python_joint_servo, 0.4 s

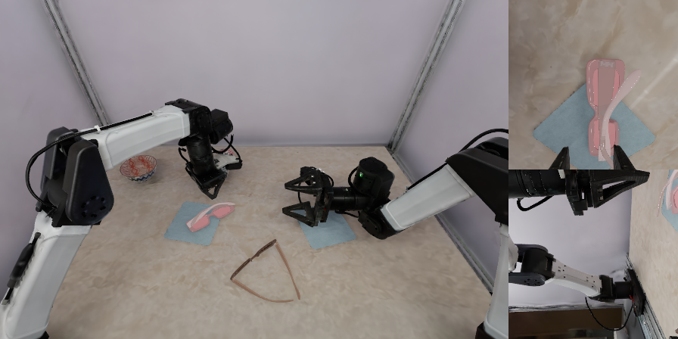R joints 27 113 44 68 -63 90, 306 -78 157, 1 100 -1, -2 -1 -100, 79. L joints -34 137 129 -79 1 20, 395 129 91, 4 -4 -100, -81 -58 -1, 30. Camera -87 3 579, 76 0 -64, 0 -100 0
right.servo_j([0.467, 1.971, 0.761, 1.190, -1.100, 1.567])
right.gripper.move(0.079)
left.servo_j([-0.595, 2.384, 2.254, -1.377, 0.015, 0.350])
left.gripper.move(0.030)

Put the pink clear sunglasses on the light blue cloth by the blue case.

right.gripper.move(0.078)
left.servo_j([-0.601, 2.379, 2.234, -1.433, 0.001, 0.346])
left.gripper.move(0.031)
